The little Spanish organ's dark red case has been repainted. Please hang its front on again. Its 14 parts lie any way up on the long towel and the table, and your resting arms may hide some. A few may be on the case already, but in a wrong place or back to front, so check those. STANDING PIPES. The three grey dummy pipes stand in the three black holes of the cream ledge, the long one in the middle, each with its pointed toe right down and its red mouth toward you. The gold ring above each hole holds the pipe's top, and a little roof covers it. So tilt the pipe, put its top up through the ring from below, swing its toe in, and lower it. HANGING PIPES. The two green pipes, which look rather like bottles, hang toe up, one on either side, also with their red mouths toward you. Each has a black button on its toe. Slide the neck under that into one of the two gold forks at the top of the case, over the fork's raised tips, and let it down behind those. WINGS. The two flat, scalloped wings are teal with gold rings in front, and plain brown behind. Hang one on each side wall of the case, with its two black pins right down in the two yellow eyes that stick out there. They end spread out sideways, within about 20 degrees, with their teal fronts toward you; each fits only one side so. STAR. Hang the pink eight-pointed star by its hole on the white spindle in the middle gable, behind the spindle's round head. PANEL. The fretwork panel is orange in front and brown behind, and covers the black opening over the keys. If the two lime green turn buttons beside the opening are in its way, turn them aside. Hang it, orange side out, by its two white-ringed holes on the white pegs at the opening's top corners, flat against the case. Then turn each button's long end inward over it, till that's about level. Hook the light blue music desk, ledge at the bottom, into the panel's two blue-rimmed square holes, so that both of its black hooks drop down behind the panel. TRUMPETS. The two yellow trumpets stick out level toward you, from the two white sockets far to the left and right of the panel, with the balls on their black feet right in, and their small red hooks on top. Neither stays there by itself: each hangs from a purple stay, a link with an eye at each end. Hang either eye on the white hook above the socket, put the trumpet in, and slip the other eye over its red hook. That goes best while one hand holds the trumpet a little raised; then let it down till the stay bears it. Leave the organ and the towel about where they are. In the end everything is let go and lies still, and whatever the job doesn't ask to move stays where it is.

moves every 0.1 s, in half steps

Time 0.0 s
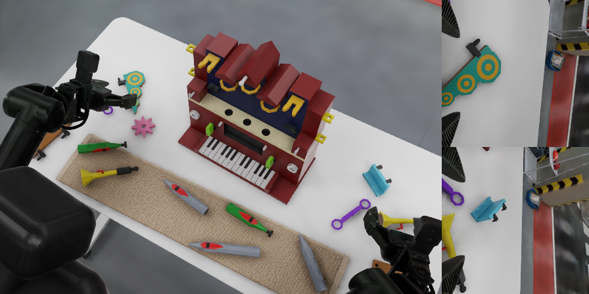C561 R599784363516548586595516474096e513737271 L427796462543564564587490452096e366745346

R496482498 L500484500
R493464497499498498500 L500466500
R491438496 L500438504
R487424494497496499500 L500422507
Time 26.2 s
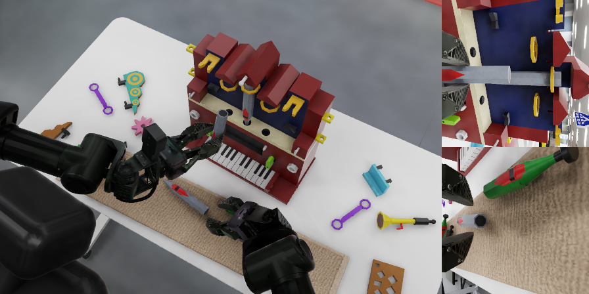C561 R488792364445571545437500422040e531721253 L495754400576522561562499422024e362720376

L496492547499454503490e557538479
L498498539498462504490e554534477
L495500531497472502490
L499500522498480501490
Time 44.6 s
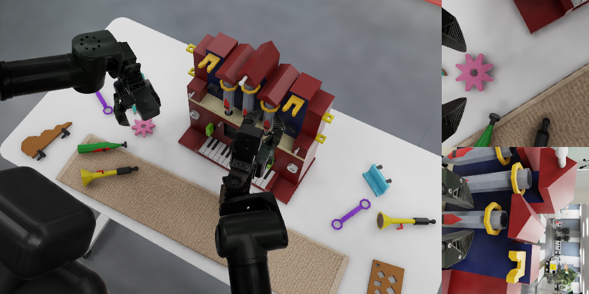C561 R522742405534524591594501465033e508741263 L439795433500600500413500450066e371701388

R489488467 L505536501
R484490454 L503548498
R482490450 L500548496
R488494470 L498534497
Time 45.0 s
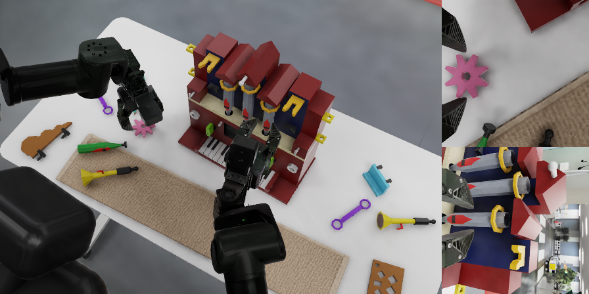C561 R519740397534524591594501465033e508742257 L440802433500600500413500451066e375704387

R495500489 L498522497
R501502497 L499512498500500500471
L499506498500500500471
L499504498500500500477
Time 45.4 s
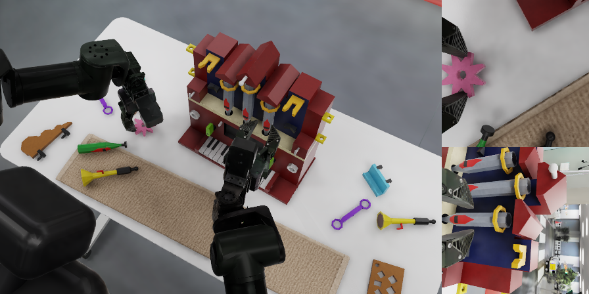C561 R519740397534524591594501465033e508742256 L440804433500600500413500450049e376705386

L498506497500500500489
L498506497500500500489
L498506497500500500489
L498506497
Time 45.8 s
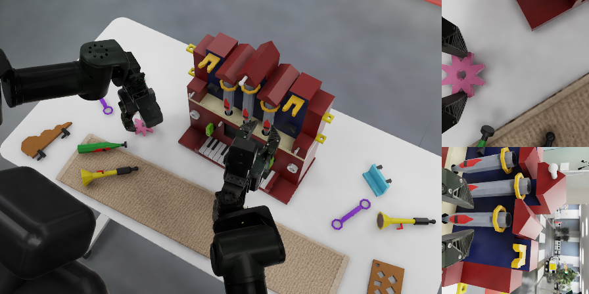C561 R519740396534524591594501465033e508741255 L440804433500600500413500450049e375704386

L498506497
L498506497
L498506497
L498506497
L498506497
L498506497
L498506497
L498506497
L498506497
L498506497
L498506497
L498506497
R511508487496500500500 L499492498
R522518475492498502500 L500476500
R541528456489500502507 L503442501
R552536443486500504507 L508412502503500498490
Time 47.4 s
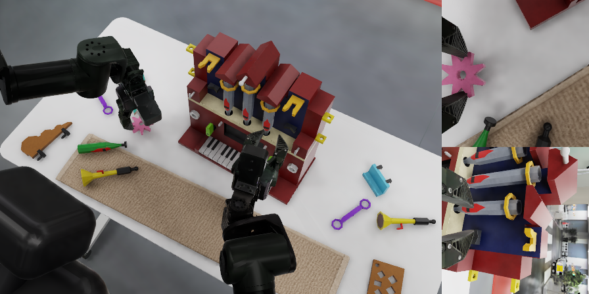C561 R524744390533531589594501466035e511739250 L439797432499600500413499450049e372703387

R565550426481500507513 L532408483524508493490
R580558412478500506510 L551418460539518491490
R587562405477500505513 L565430430546526491490
R586564403475502506509e517460431 L565434430550524490490
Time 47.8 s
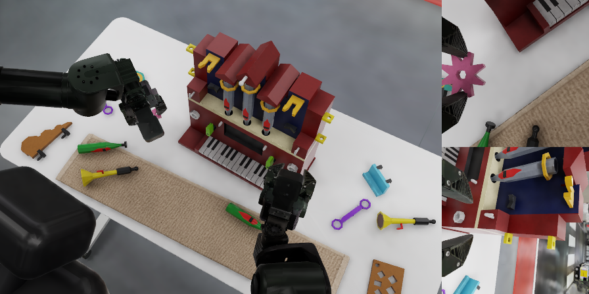C561 R538755373529545584594501467049e516731236 L448782426506595529409517462049e365699388

R588566402475502506513e513462441 L567434426549524491490
R586564403476502507510 L568432431549524491490
R588566402474502507513 L573426435549526491490
R587566400474500507510 L570422439549524491490
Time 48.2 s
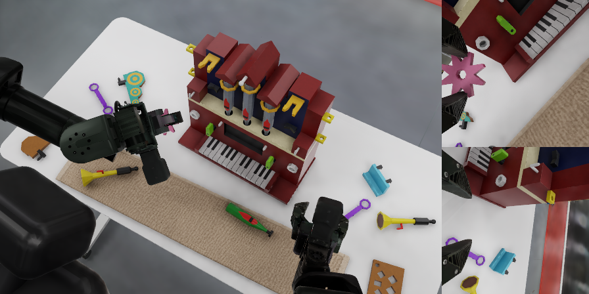C561 R554768355526560575595500468062e520722226 L462766414518577560406532487049e371700388

R588564402476500507513 L574414448549524491490e564502501
R587566400476502507510 L575412454548524494490
R587566400475502506513 L573406463548520494490
R585566401474500507509 L575402469547520493490
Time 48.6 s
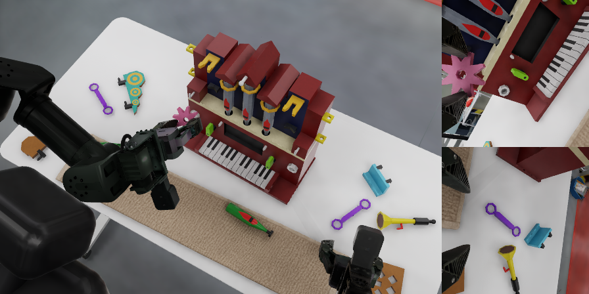C561 R570781336521573565595500468075e524713221 L477747405533551579408537515049e384699388

R585564401475500508513e522470501 L574398476547520493490
R585562401476502507510e521474508 L573396481545518494490
R573554416480502505511 L572394484542516493490
R562546429482500504508 L571392485542516493490e530490496
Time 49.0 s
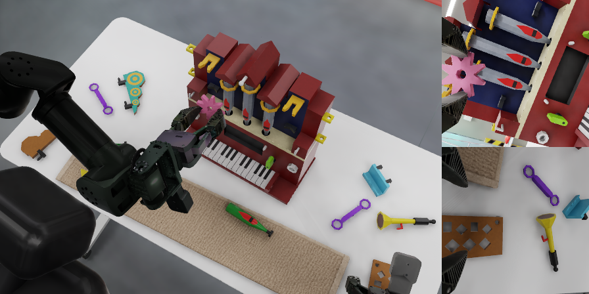C561 R585792318517583552595500469088e529707222 L492727401546522586414532538049e395694387

R543534448486500504507 L561404489538514493490e516500495
R535526462489500502500 L551420492529512494490
R517514482 L538442493521508496490
R506506494 L527450495517506494490
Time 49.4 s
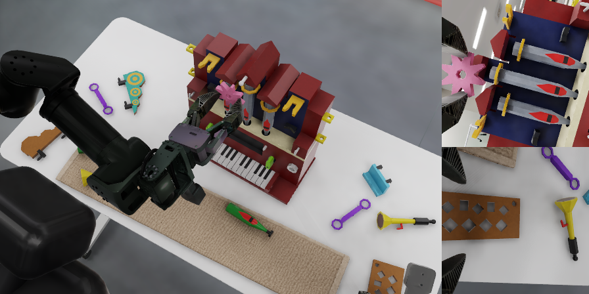C561 R591796311516587547595500469093e532705224 L501713399554504584418526551049e398693387

L515472498510504497490e497510499
L504490502e493514500
L498498504
hold
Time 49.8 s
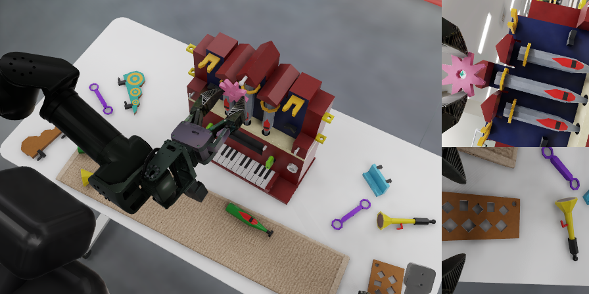C561 R591797311516587547595500469093e532705224 L503711399555501584419525553049e397694386

L500496500
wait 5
L508496509
L518492517497498499490
L515492521
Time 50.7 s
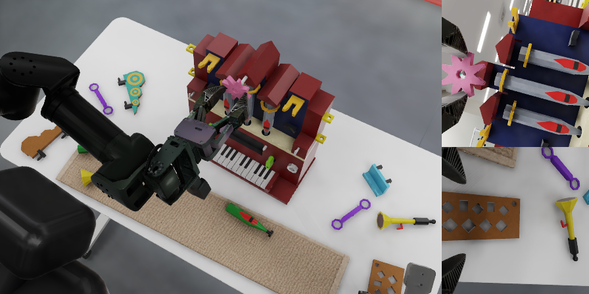C561 R591797311516587547595500469093e532705224 L504710401554502584419526552049e398694386

L513492513e496516498
L507498512e492522498
L503504512
L504500514
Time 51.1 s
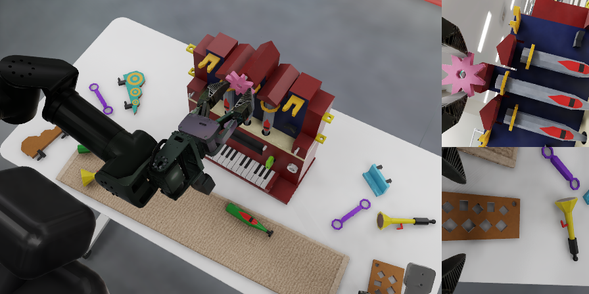C561 R591797311516587547595500469093e532705224 L506709403554502584419527552048e397696386

L506500513
L506500513
L508500514e495516496
L508500514e495518496
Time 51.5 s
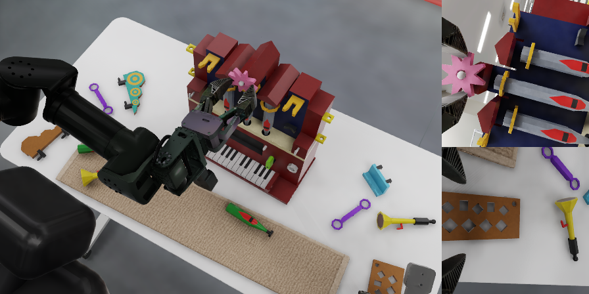C561 R591797311516587547595500469093e532705224 L508709405554502584419526552048e397697386

L507500515
L503502510
L500502504
hold
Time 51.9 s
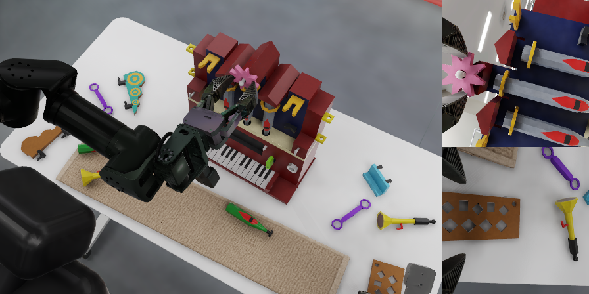C561 R591797311516587547595500469093e532705224 L508709406554501584419527552048e397699385

hold
L500502500500500500514
L500502500500500500511
L500502500500500500508
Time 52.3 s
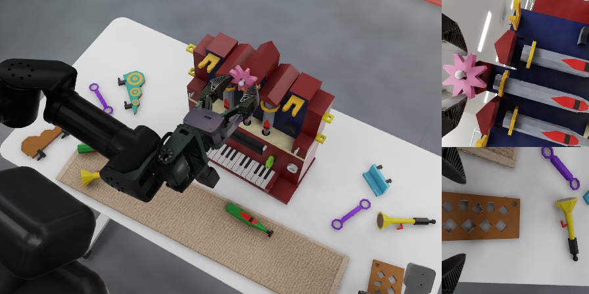C561 R591797311516587547595500469093e532705224 L508709406554501584419527552057e397699385

hold
hold
hold
hold
R501518509 L491500485
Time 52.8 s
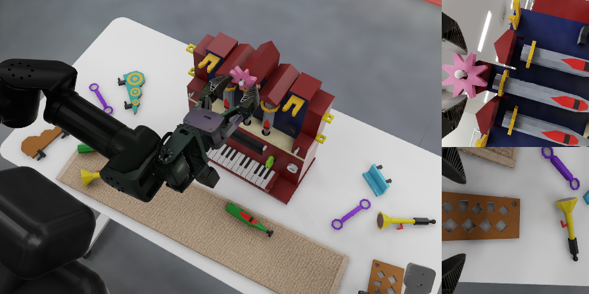C561 R591797312516587547595499469093e532705225 L508709406554501584419527552058e397699385

R501538521501502502500 L481500469
R498544524 L474502457
R504538526 L470502455
R504522518 L483502473e488524496
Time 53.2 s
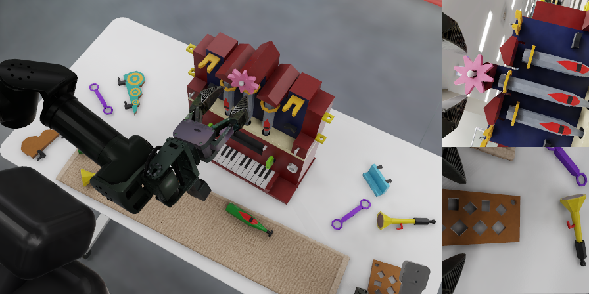C561 R591805315516587547595500468093e531711230 L503709398554501584419526552058e396700385

R503514512 L495502491e487526494
R503504505500500500471 L497502502
R501502502500500500471
R500500500500500500474
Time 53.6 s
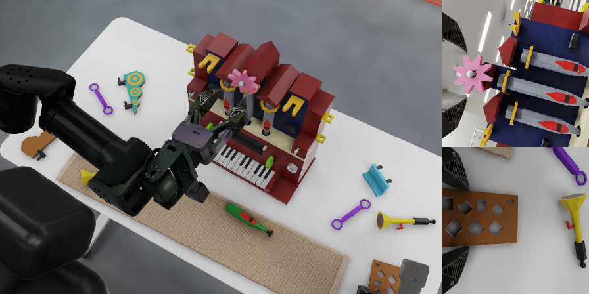C561 R592806317516587548595500468077e531712231 L503710398554501584419526552058e394702385

R500500500498500501486
R497502499498500501489
R497502499500500500489
R499502498500500500489
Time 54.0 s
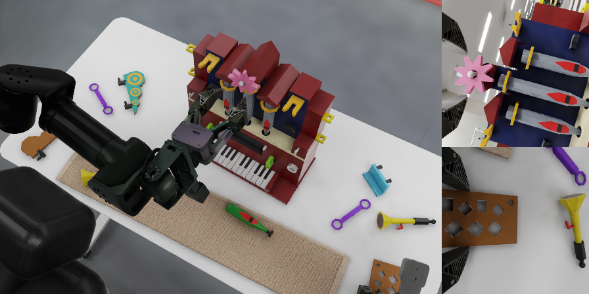C561 R592806317516587548595500468076e531712231 L503709398554501584419527552058e394702385

hold
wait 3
R500488500 L499506494497508499500
R502476499 L495510489495516496500
R502442503 L491522482491524494505
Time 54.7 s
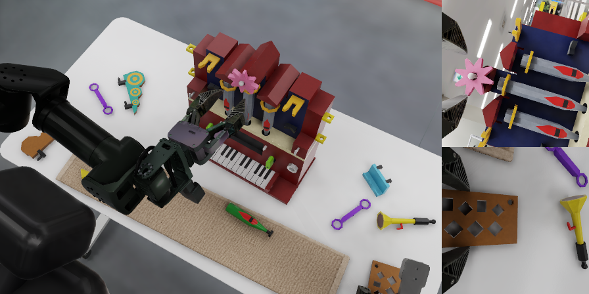C561 R590804316514587546595502468076e532710230 L503710396561501579424530558058e389703385

R501410509503498498490 L490530476489530493505
R470406528510488508490 L483540468485540490509e407520501
R440420539511478519490 L480548463481548488507e390518497
R417432548512474523490 L476554465481548488510
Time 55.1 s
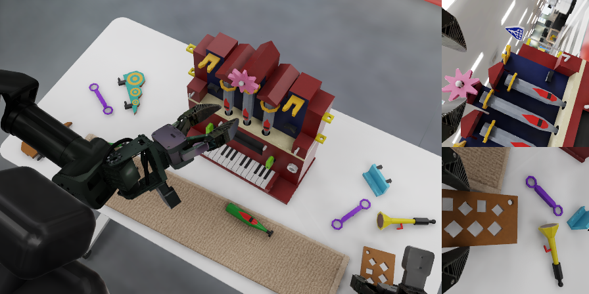C561 R583790320503586551596511476076e534703227 L501715390580502559445540573065e374706386

R411432554515472524490 L476550465481548488507
R404432558517470527490 L476550465482550490509
R404434558517470527490 L476548465484550489507
R403434559518470526490e507512524 L476548468483548487509
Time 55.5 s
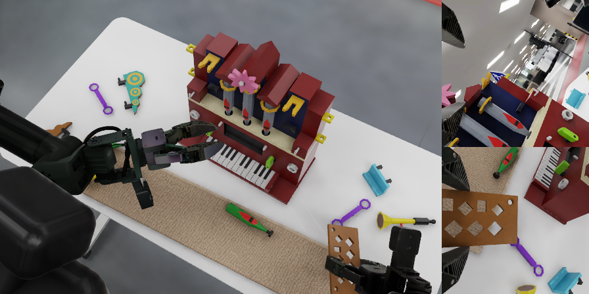C561 R560776331471576557594535501076e537700230 L497724379598497519486556582076e356704384

R403434559518470526490e504520530 L478550471481546488507
R400434563517470527490 L478550471484546489509
R402434562517470527490 L480548470484548489507
R402432562518470526490 L483546475486542492508
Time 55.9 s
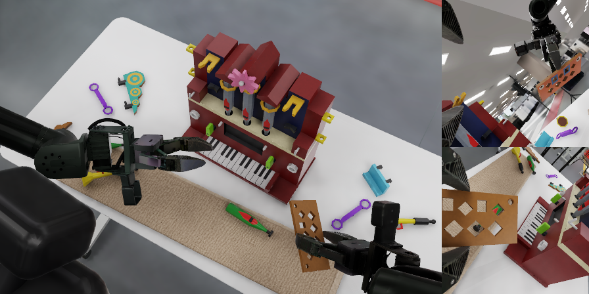C561 R538764342443561555581553525076e537705238 L493733371598487484520565573085e353704383

R403434559517472527490 L489538481489534493506
R401434560518470529490 L493526485491524494505e520518497
R401434560518470529490 L495520491495518496500
R401436560518472529490 L499510498496508498500
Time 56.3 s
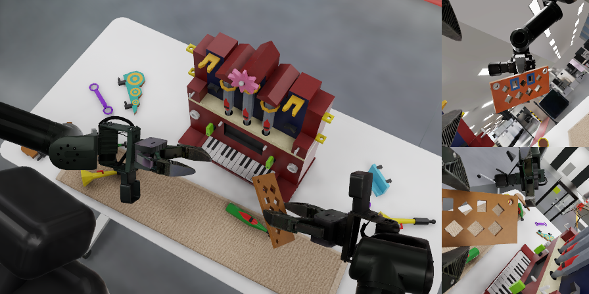C561 R517752352421540546560565547076e537711250 L491737368593482468535568565091e356706383

R403436559518472529490 L503504505
R415444552515474524490
R425450546514478519490
R448462534511484514490
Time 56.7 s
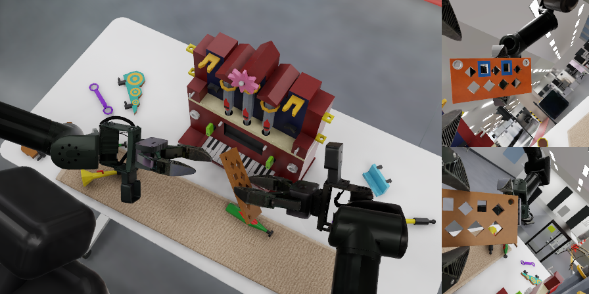C561 R500742361409522534539569561076e535716263 L491738368593482468535568564091e357706383

R463472525507488512490
R485484514505496504490
R495492508
R501494502e495506503
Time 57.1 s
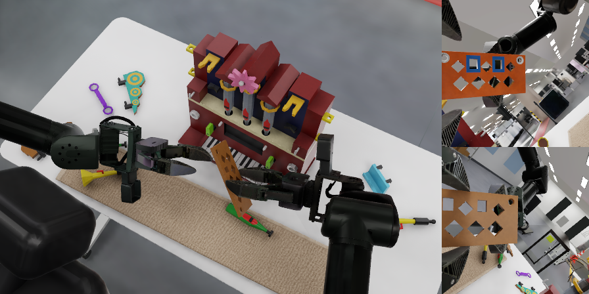C561 R496740363407518531535569564076e534718267 L491737368593482469535568564091e357706383

R503494501
R501494502
R502494503
R504496502
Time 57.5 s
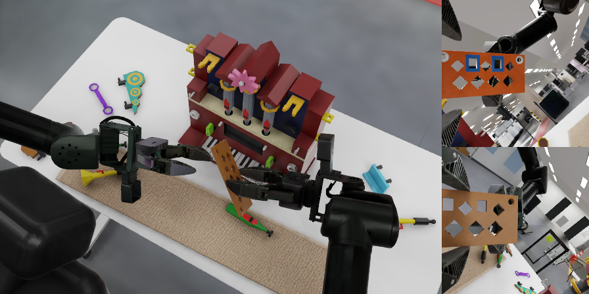C561 R496740364407518532535568564076e533718267 L491737368593482469535568564091e357706383

R503498501
hold
hold
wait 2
L524494493
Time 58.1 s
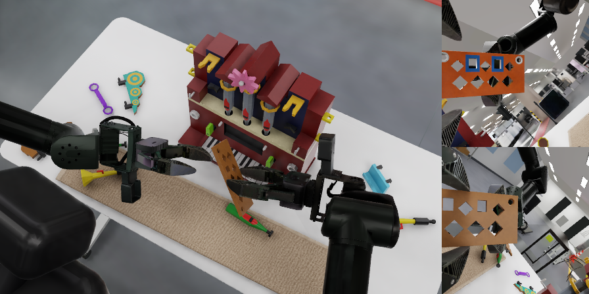C561 R497739364407518532535568564076e533718267 L492738368593482469534568564091e358707383

L547490485499502498500
L550484479
L543488486
L528492492
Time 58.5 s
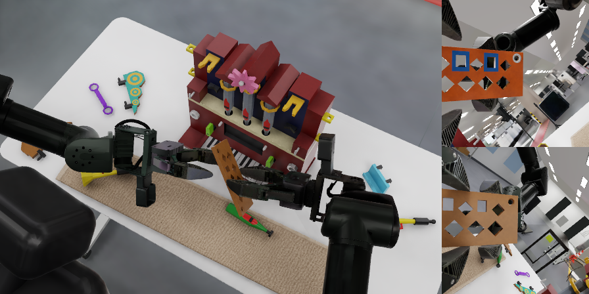C561 R497739364407518532535568564076e533718267 L501736364593481468536569563091e364708384

L517494497
L507496500502500499473
L503496501502500499473
L500496500502500499477
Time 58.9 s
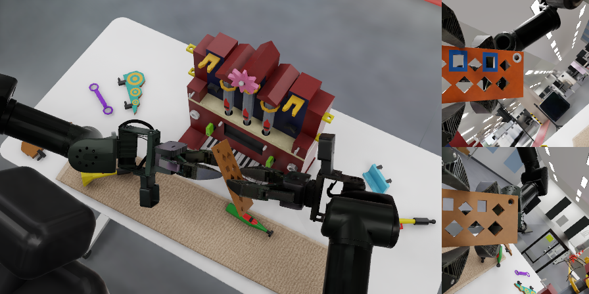C561 R497740364407518532535568564076e533718267 L502735364593481468536568564076e366709384

L500498500502500499488
L500498500500500500489
L500498500500500500489
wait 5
R498500501498500501514
R498500501498500501512
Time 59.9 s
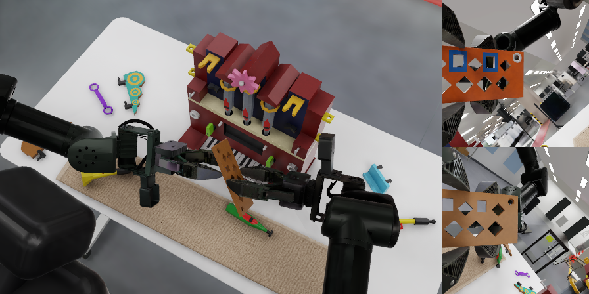C561 R497739364407518532535568564077e533718267 L502735364593481468536568564076e366709384

R500502500500500500510
R503502501500500500505
hold
hold
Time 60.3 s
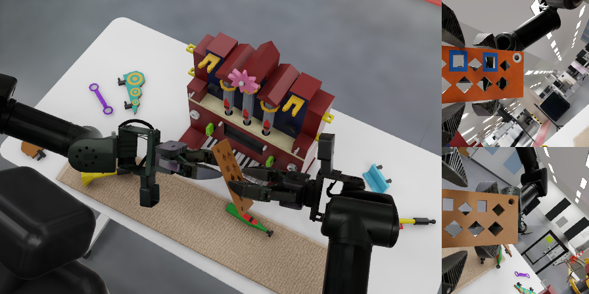C561 R496739364407517531534568564087e533718267 L502735364593481468536568564076e366709384

hold
hold
R517498494
R533494489
R567500476500508488500 L500512512494494501490
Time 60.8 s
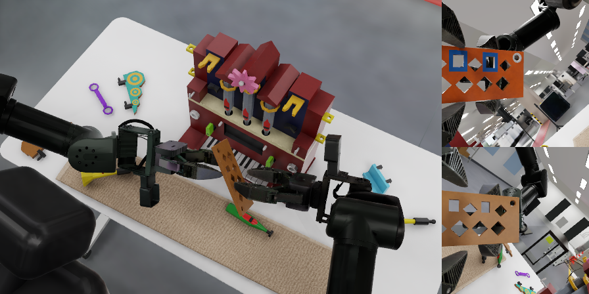C561 R501739362407518532535568564087e534716265 L503735365593481469535569564076e366709384

R591508465501514478500 L500524523488488503490
R593524460501524467500 L500544535477482505490
R579540461500530458500 L503554543472478503490
R569544456499530456500 L501572556464472506490
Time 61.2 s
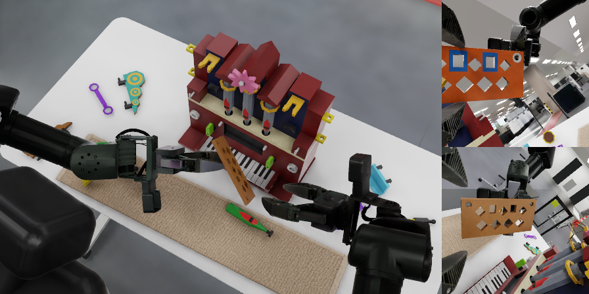C561 R519745356422540548563555555087e537710250 L503743374597479486525579555076e366715380

R568544454499530456500 L501584567455466506490
R567546452499530456500 L499590571453462507490
R569546451499530456500 L499588568455464506490
R566548451499530456500 L500588570455464506490
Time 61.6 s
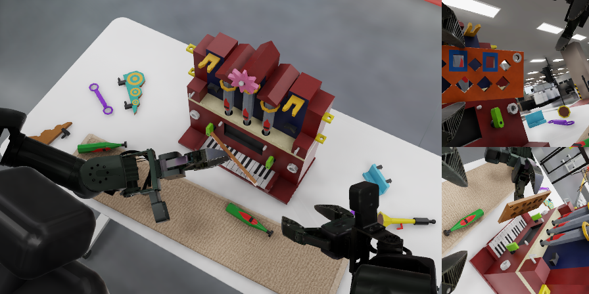C561 R533752349448559562585533540087e536704233 L503759387598484515511593534076e367724374

R564548452499530456500 L501586574455462506490
R553544456497524464500e456520440 L501576560459468506490
R543536462498522471500e456530454 L501564551465472505490
R532524476501516478500 L501546539476480503490
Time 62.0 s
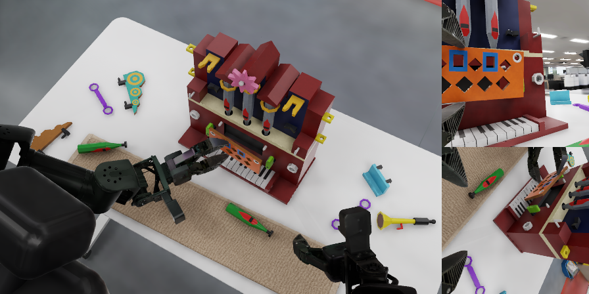C561 R547762341482570569598505521087e528706220 L503775402591497542501600505076e372731368

R519518481500510484500 L502532527482486501490
R510508489499506491500 L500518512491492501490
R498500497 L500506500
hold
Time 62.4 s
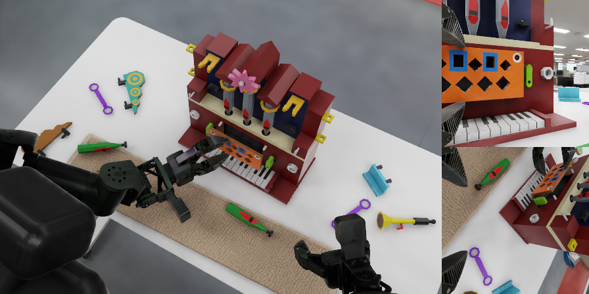C561 R548763339488571569599500517087e526707218 L503778405588500547500600500076e374733366

hold
hold
L507500503
L511498510
L516496514
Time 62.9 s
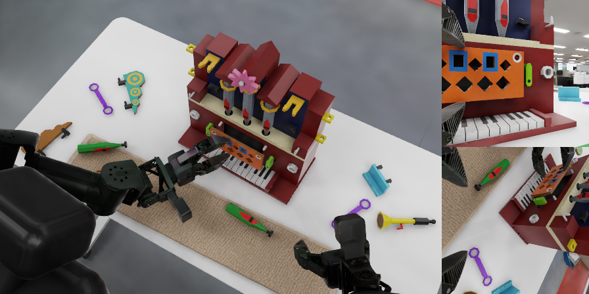C561 R548763339488571569599500517087e526707218 L504779406588500547500600499076e375733366

L515494517
L513494513
L507496512
L506498510
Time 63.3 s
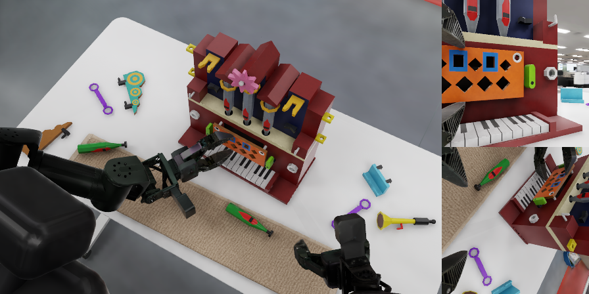C561 R548763339488571569599500517087e526707218 L506778408588500547500600500076e377732367

L506498510
L509496511
L509496511
L507498512
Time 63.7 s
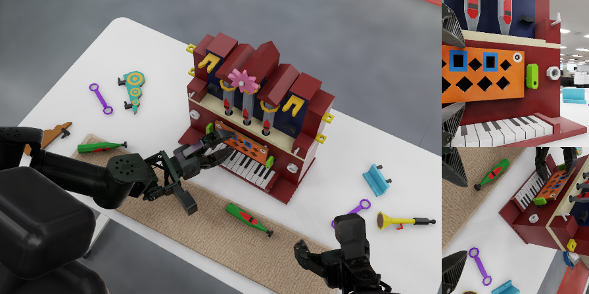C561 R548763339488571569599500517087e526707218 L507778410588500547500600500076e378732367

L507498512
L505498509
L502498503
hold
